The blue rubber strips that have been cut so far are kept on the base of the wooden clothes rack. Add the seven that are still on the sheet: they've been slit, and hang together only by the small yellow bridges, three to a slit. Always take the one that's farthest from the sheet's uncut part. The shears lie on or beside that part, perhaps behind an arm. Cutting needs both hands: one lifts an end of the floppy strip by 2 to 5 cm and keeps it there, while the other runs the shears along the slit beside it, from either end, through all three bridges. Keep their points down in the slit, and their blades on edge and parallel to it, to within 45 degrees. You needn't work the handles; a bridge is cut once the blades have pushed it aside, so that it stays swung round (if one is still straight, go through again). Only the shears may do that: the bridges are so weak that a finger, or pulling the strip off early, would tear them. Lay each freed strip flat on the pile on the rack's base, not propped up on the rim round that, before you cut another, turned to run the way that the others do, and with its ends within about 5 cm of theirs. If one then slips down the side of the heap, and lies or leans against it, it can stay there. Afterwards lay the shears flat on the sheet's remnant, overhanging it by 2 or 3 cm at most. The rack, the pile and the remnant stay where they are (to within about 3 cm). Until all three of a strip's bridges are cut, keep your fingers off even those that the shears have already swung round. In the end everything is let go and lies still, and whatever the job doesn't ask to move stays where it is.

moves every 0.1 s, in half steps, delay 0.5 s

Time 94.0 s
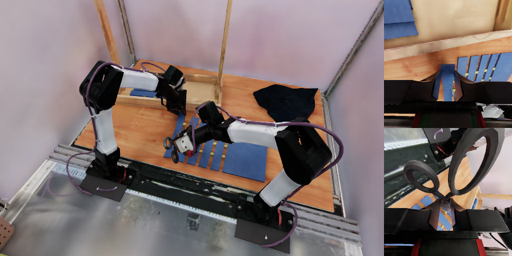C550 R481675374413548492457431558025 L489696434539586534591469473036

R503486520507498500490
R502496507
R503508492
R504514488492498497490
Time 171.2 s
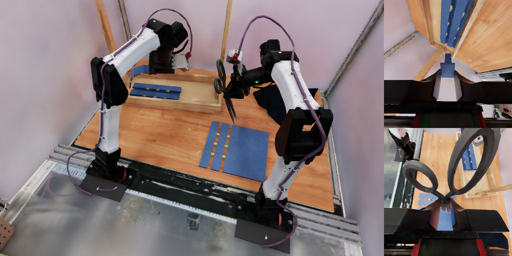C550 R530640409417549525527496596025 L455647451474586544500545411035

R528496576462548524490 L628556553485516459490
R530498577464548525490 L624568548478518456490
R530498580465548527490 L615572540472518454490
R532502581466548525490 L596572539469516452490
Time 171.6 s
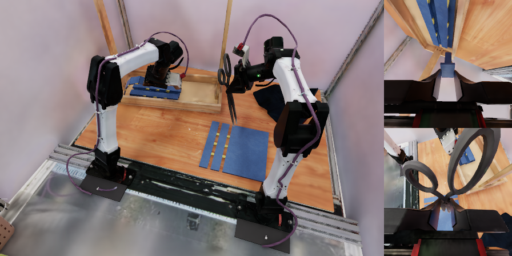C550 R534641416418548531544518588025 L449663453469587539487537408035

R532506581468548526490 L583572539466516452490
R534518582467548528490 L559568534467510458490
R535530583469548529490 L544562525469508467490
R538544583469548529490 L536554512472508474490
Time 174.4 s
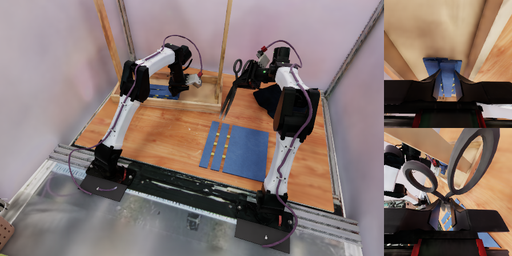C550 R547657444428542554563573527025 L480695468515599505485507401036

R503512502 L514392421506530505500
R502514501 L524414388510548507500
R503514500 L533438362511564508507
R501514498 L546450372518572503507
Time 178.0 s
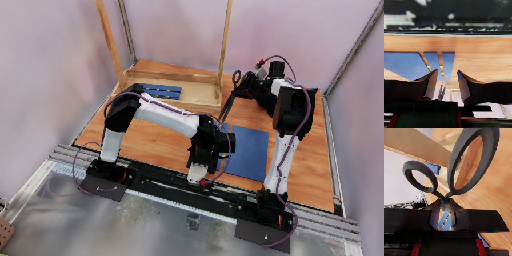C550 R548673446429542556561577520025 L513694370501599512404498526056

R505504526 L497526498
R505504526 L497526498
R504504521 L501526498500500500491
R502500511 L505526496501500498491
R502494511 L504528498501500498493
R502492511 L501528498
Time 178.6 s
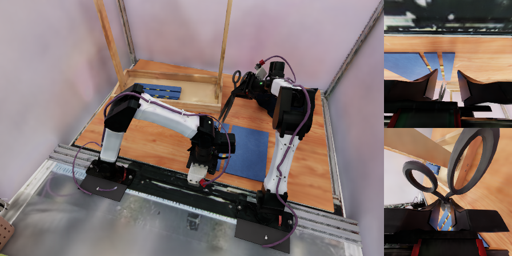C550 R548673446429542556561577520025 L513695370501599513404498527056

R502490511 L501522498
R501488508 L504514501
R501486508 L503512500
R501486508 L500512500
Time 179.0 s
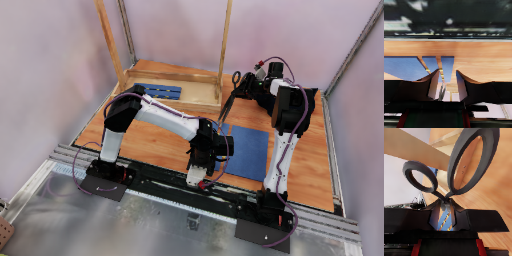C550 R549676449429543556561577519025 L512698370502599513404498527048

R501486508 L500518500
R501486508 L503522500
R502492504 L503520500
L500518500
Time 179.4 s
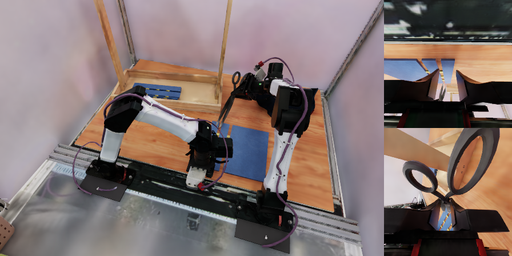C550 R549677449429543556561577519025 L512699370503599513404499527048

L497518500
R500504497 L497514500
R500504497 L497510500
R500504497 L500506500
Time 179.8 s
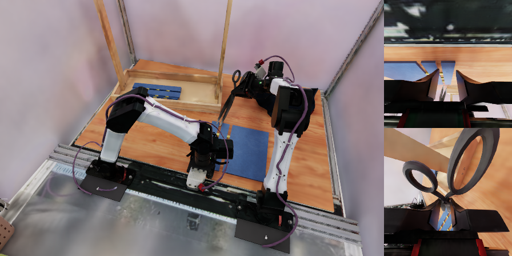C550 R549675450429542556561576521025 L513701370502599513404498527048

L500504500
hold
hold
hold
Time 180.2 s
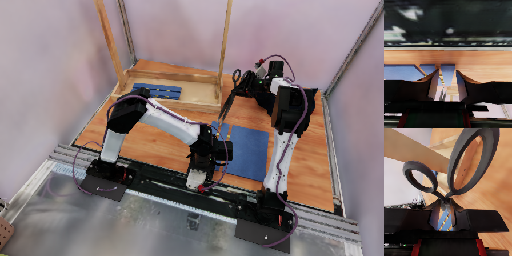C550 R549675450429542557561576521025 L512703370502599513404498527048

hold
hold
L500500500500498500472
L498498499500500500472
L500498500500500500480
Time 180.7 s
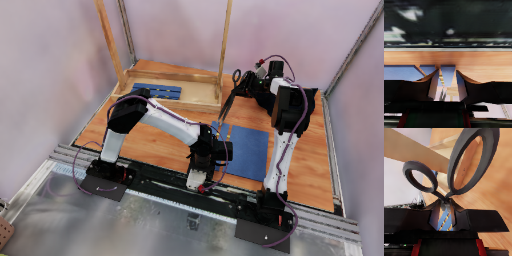C550 R549675450429542557561576521025 L513704370502599513404498527048

L500498500500500500485
R494502491 L497490500491500496485
R491502486 L494484501482502491485
R487504480 L492474501469504485490
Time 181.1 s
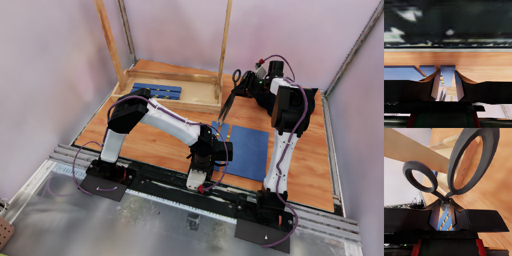C550 R549675450429542557561576521025 L512704370501599513404498527038

R484502478 L490466500458506479490
R488490483 L493466500463506480490
R490476487507502500490 L501464496464506478490
R488468489511502498490 L508464489467508478490
R487466488510500497490 L507464488467510478490
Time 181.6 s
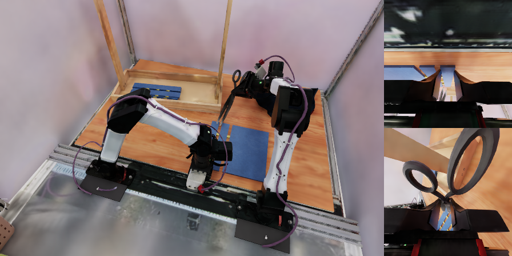C550 R549676450429542556561576520025 L512704370503599512404500527036

R487462488510500497490 L508462489470508477490
R487460490510500497490 L507460490471508476490
R487460490510500497490 L506460489471508476490
R489462492510500497490 L506462489474508478490
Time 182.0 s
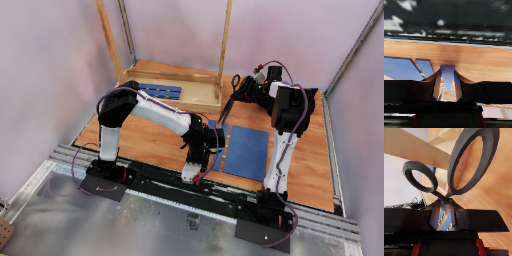C550 R548680448429543555560578517025 L509702372508600497404508526036

R488462493508500496490 L508466489479506482490
R488462493508500496490 L511472488485506486490
R489464494508500496490 L511476488490506487490
R494470498507500498490 L510476490491506488490
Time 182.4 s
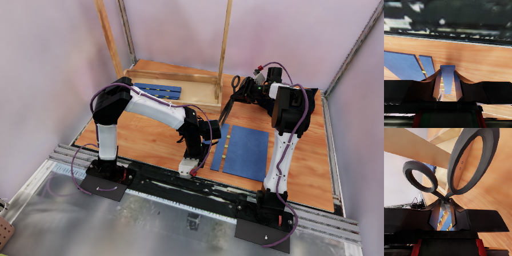C550 R548680447429543556560578517025 L509700372514598485405517526036

R499486502 L510476490491504488490
R505502504 L509478492493504490490
R505514504 L508482496494502491490
R505516504 L504490498
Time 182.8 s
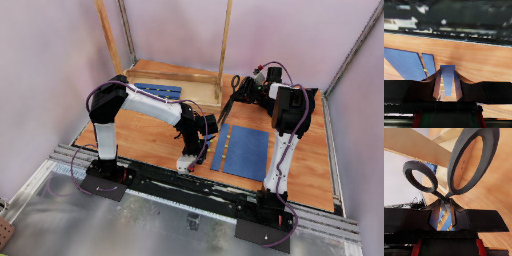C550 R547678446429542556560578519025 L508699372517596479406523525036

R505514504 L503500500
R503512502
R503512502
R503512502
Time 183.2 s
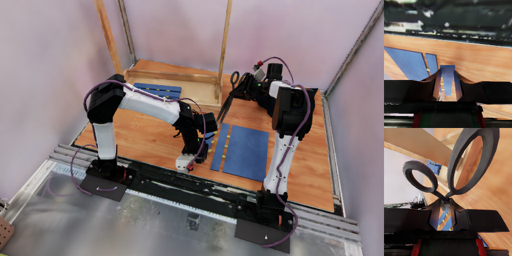C550 R546674446428541557561576522025 L509696370520595475407527526036

R503512502
R503512502
R503512502
R499514492
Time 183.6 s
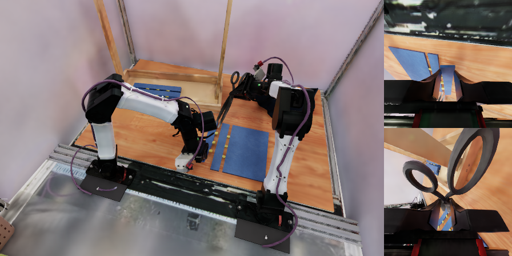C550 R546674446429541557561576522025 L509695370522594474408529526036

R495518484
R495514484
R497502488
R497486498
R499480502
R496480495
R494482488
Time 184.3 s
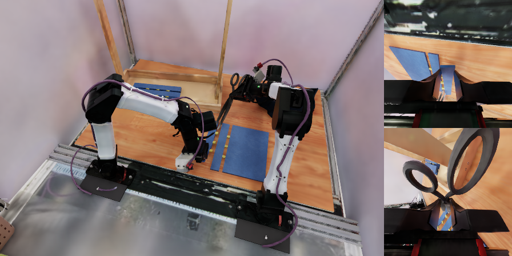C550 R546677445429542557561577520025 L510695370522594474408529526036

R495482486
R494478488
R496470492507498498490
R496468495508498496490
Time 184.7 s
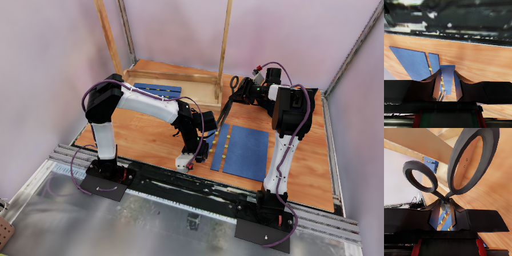C550 R546679444429542556561577519025 L510695370523594474408529526036

R494468488508498496490
R492466481508498496490
R493468482507498498490
R491470488507498498490
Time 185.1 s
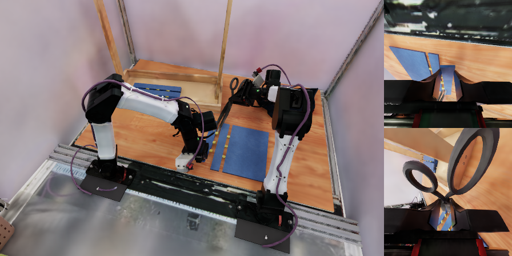C550 R546680443429543556560578517025 L510695370523594474408529526036

R494476495507498498490
R494480495506498499490
R489480492506496499490
R484478488507496498490
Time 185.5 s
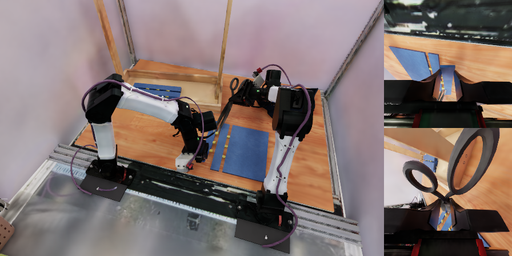C550 R546680441429543556561577517025 L510695370523594474408529526036

R484476488507496498490
R486478492507498498490
R490480497506498499490
R492484497
